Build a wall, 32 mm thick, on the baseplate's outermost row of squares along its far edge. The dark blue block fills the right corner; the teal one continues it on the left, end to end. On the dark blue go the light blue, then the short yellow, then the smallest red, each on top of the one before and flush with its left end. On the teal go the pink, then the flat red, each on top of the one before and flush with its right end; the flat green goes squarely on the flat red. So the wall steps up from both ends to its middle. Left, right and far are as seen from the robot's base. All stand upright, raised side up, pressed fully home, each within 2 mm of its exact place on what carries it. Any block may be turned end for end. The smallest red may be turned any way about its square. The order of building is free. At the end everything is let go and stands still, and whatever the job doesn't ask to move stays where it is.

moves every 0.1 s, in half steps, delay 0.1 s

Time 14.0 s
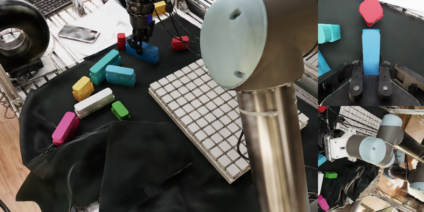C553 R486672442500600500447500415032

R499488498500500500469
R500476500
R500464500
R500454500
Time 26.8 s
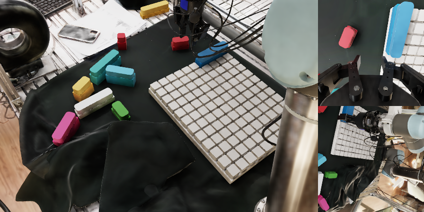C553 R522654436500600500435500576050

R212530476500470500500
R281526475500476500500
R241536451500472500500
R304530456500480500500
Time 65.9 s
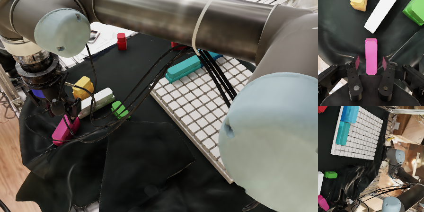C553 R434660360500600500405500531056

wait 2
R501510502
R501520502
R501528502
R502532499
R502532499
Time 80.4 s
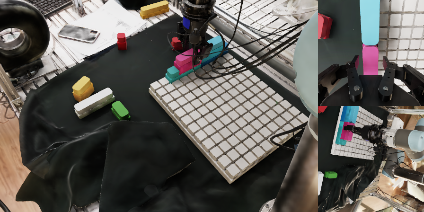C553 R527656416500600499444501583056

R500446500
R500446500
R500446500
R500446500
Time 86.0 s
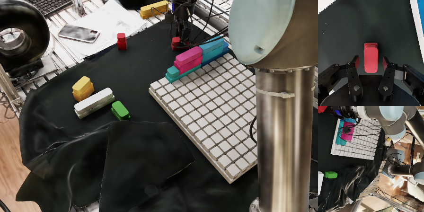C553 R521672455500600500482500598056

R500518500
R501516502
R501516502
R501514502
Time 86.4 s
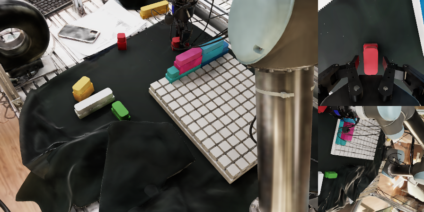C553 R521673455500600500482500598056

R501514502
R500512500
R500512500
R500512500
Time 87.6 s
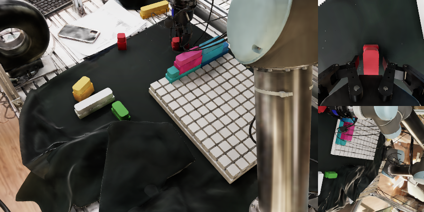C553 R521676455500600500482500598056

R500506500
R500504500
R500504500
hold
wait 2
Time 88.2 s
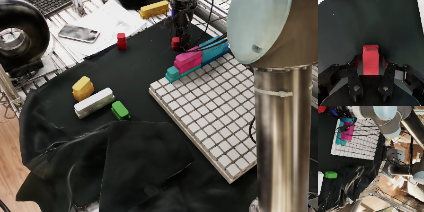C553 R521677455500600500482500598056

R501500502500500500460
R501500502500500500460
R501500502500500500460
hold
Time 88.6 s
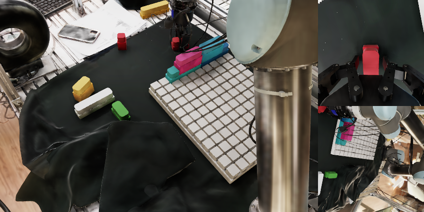C553 R521678455500600500482500598053

R501500502501500502460
R500500500500500500464
R500488500500500500469
R500476500500500500469
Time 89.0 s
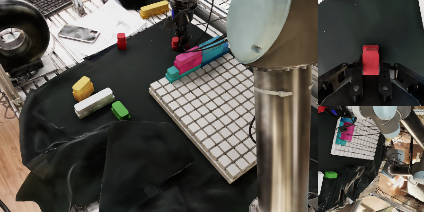C553 R521678456500600500482500598032

R499464498500500500469
R500454500
R500446500
R500454500
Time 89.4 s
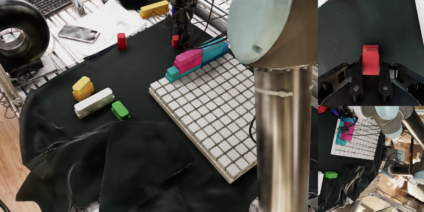C553 R521675455500600499482501598032

R500466500
R500478500
R500486500
R500490500
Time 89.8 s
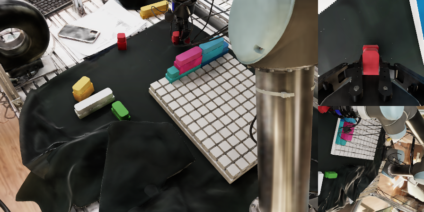C553 R521671456500600499482501598032

R500492500
R500496500
hold
hold
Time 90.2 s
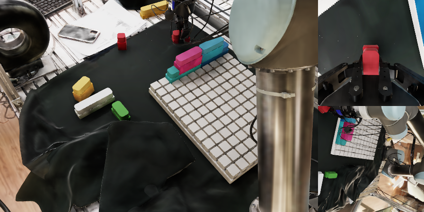C553 R521670456500600500482500598032

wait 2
R499482479500492500490
R497436431500474500490
R497380365500452500490
R499338303500432500490
R499362327500440500490
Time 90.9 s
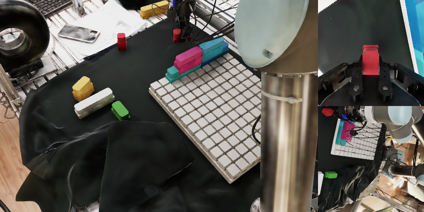C553 R521663449500600500473500596032

R505366314500438500490
R506396343500448500490
R506428384498462501490
R504456422498476501490
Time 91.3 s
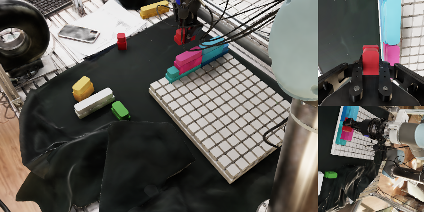C553 R522646428500600500450500587032

R502478457498486501490
R500490477500494500490
R500496489
R500500494
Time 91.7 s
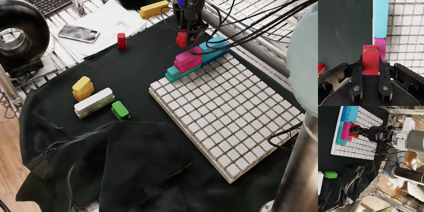C553 R522642421500600500444500583032

hold
hold
hold
hold
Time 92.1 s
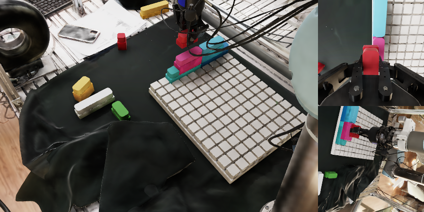C553 R522642420500600500443500582032

hold
R508508497
R516514492
R523520488
R529522486
R531522485
R529522486
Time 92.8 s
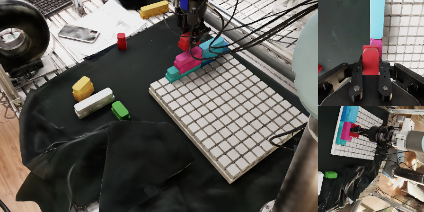C553 R524644419500600500443500582031

R523516488
R516518492
R511518496
R508520497
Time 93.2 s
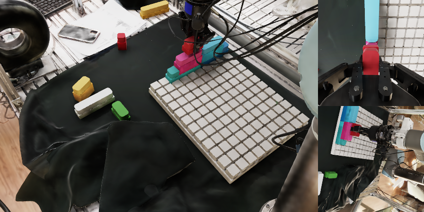C553 R527646417500600500443500582031

R504520501
R502520499
R502520499
R502520499
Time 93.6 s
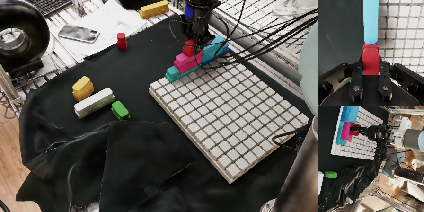C553 R527649417500600500443500582031

R502518499
R502518499
R503516501
R502516499
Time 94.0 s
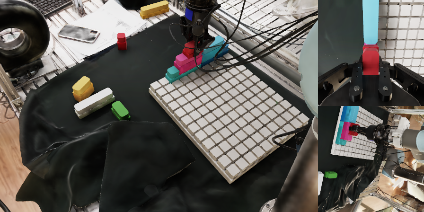C553 R527650417500600501443499582031

R502516499
R500514500
R500512500
R500512500
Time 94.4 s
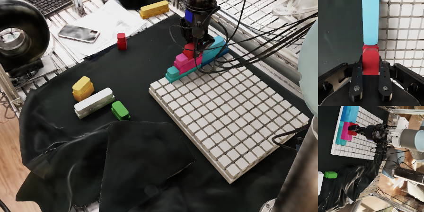C553 R528652417500600501443499582031

R500512500
R500512500
R500512500
R500512500
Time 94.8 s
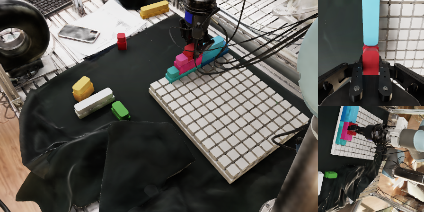C553 R528653417500600501443499582031

R502512499
R502512499
R502512499
R502510499
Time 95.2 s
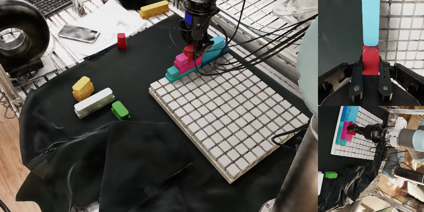C553 R528654417500600501443499582031

R500508500
R500506500
R500504500
R500504500
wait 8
R502502499497500499525
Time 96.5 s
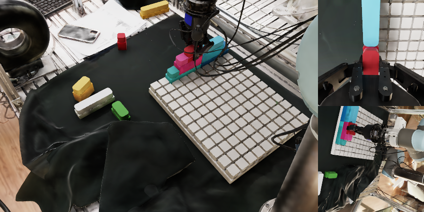C553 R528654417500600501443499582031

R502500499497500499525
R501500497497500499525
R501500497498500501525
R501488497500500500525
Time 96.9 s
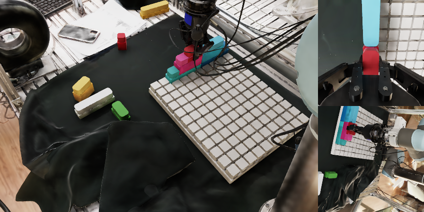C553 R528655417500600500443500582038

R500472500500500500511
R500460500
R498450501
R498448501
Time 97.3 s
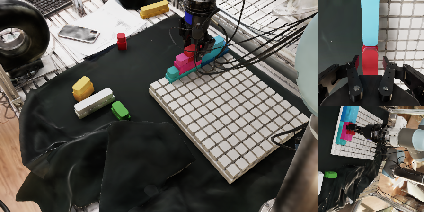C553 R528653417500600499443501582056

R500448500
R500448500
R500446500
R500446500
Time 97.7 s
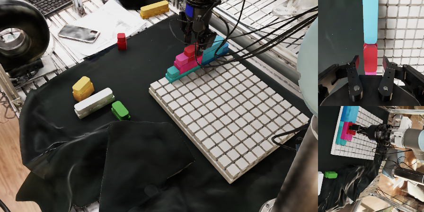C553 R528647417500600499443501582056

R500444500
R500444500
R500446500
R500458500
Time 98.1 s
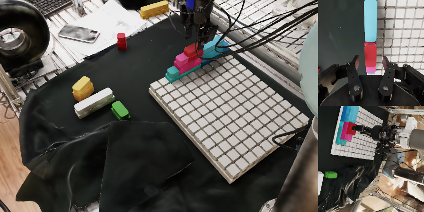C553 R528641417500600499443501582056

R499470498
R499480498
R499488498
R500492500
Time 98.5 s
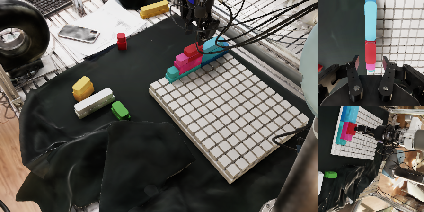C553 R528638417500600499443501582056

R500492500
R500494500
R500496500
hold
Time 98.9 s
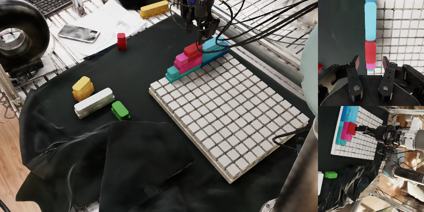C553 R528637417500600500443500582056

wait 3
R497502499
R493504498500504500500
R485508495500510500500
R476512492500516500500
R466518487500524500500
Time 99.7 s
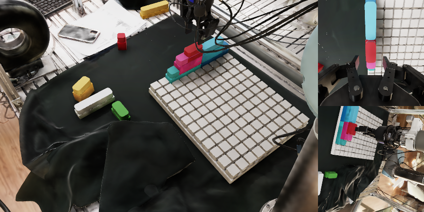C553 R527637417500600500444500583056

R456522484500530500500
R448528478500536500500
R438534475498542501500
R432538469498548501500
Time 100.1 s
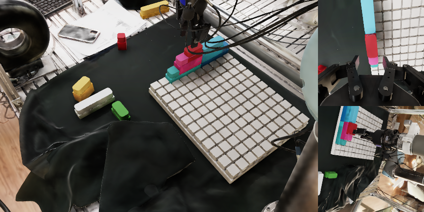C553 R522639415500600500454500589056

R424542465498552501500
R418544459498556501500
R412546455498560501500
R409548451500564500500
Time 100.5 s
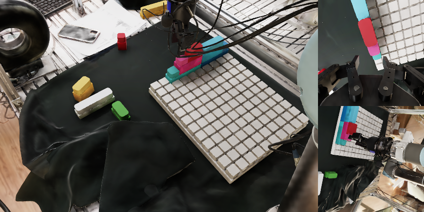C553 R513643411500600500474500597056

R407550446500566500500
R405552442500568500500
R406552438499570498500
R407552435497570499500
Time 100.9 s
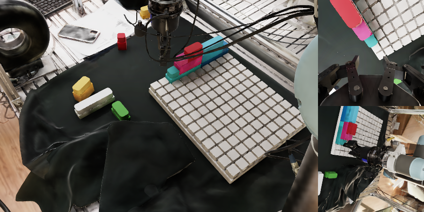C553 R502648405499600500501500600056

R408552433497570499500
R410552430498570501500
R413552429500568500500
R417552427500568500500
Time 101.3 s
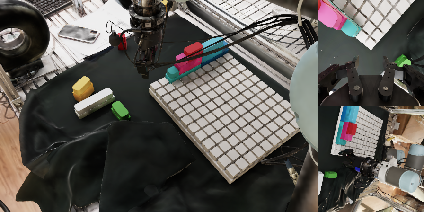C553 R491654397500600500529500596056

R422550428500566500500
R426548428499562498500
R434546432499560498500
R439544435499554498500
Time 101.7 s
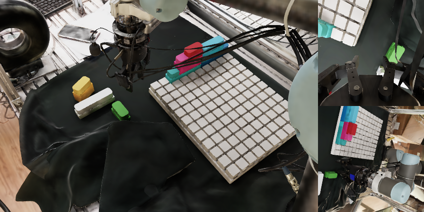C553 R482659389499600500554500584056

R445540439499550498500
R453536444500546500500
R459532451500540500500
R466528457500534500500
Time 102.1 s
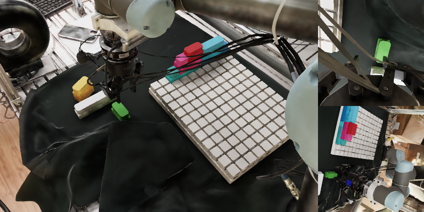C553 R475663381500600500571500570056

R473524465500526500500
R481518475500520500500
R488514483499512498500
R494510489499508498500
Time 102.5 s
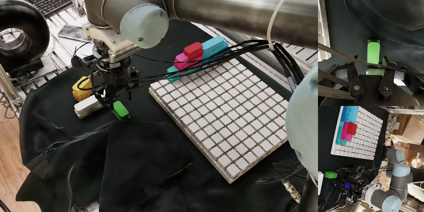C553 R471666377500600500579500561056

R498508494
R499506498
R500504500
hold
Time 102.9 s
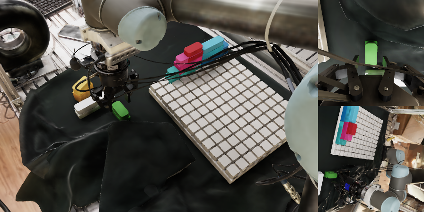C553 R471666376500600500580500560056

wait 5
R500508500
R500516500
R500522500
R500526500
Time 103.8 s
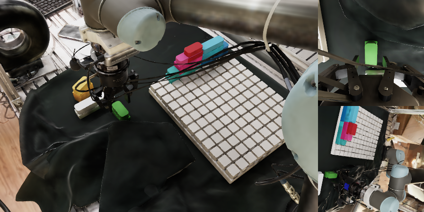C553 R470667376501600500581499559056

R500526500
R500526500
R499524498
R501522497
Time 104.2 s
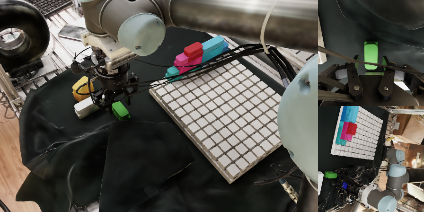C553 R470670376501600500580499559056

R501520497
R501518497
R500516500
R500516500
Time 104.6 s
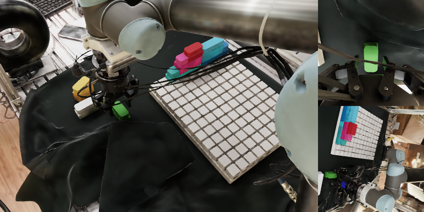C553 R471672376501600500580499559056

R500514500
R500514500
R500512500
R500510500
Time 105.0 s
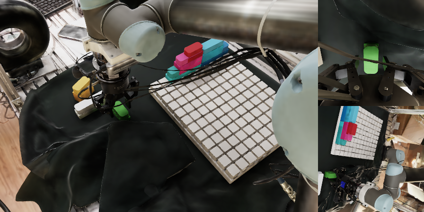C553 R470674376501600500580499559056

R500510500
R500510500
R501510497
R501510497
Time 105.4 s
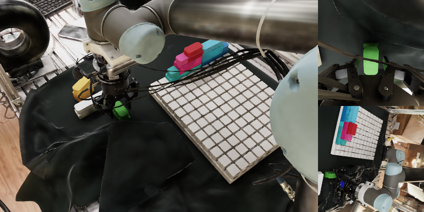C553 R470675376501600500580499559056

R501510497
R500510500
R500510500
R500510500
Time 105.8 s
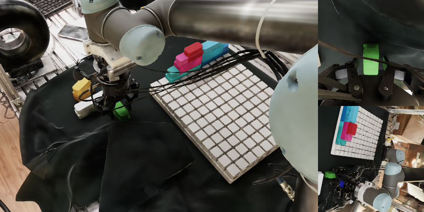C553 R470676376501600500580499559056

R500508500
R500506500
hold
hold
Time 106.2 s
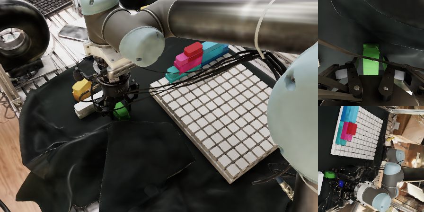C553 R470677376501600500580499559056

hold
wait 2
R500500500500500500460
R500500500500500500460
R500500500500500500460
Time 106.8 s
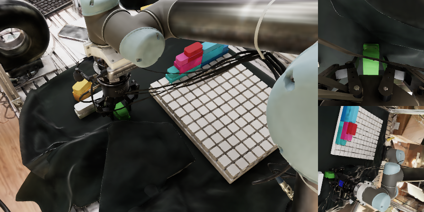C553 R470677376501600500580499559056

hold
R500500500500500500460
R500500500500500500464
R500488500500500500469
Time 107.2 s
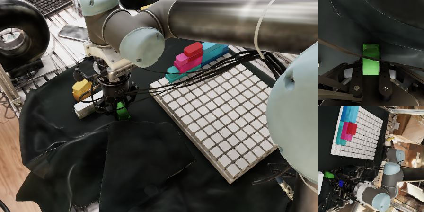C553 R470677376501600500580499559031

R500476500500500500469
R500464500500500500469
R500454500
R498452501
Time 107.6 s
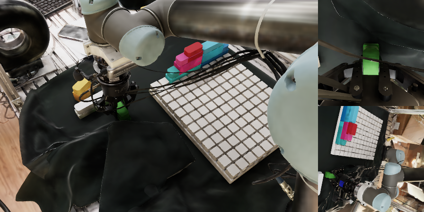C553 R471676376501600500580499559031

R500450500
R500450500
R500448500
R498446501
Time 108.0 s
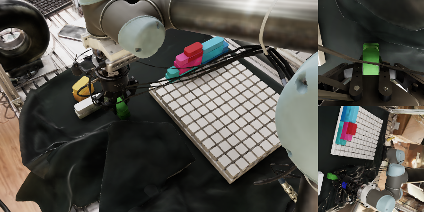C553 R471671376501600500580499559031

R498450501
R498460501
R498472501
R500482500
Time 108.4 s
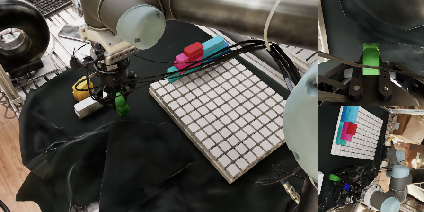C553 R471666376501600500581499559031

R500488500
R500492500
R500494500
R498496501
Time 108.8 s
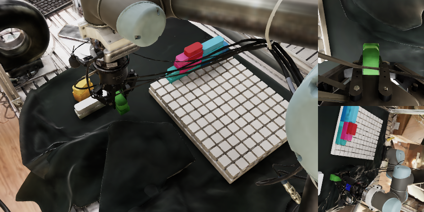C553 R471664376501600500581499559031

hold
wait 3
R503500501498498501490
R504498505498494501490
R510494511498490501490
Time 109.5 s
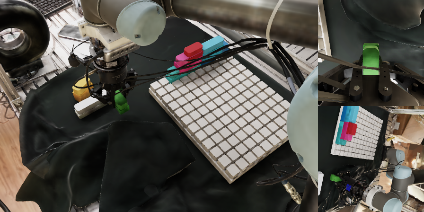C553 R470663376500600500580500560031

R518490521500484500490
R525484529500476500490
R532478537500470500490
R539472546500462500490
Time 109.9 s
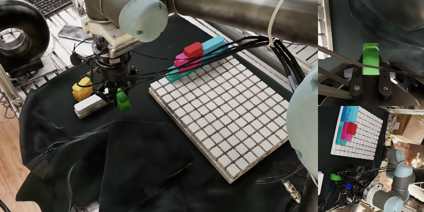C553 R472662378500600500576500565031

R546466554500456500490
R553462560500450500490
R560458564500446500490
R566456568500442500490
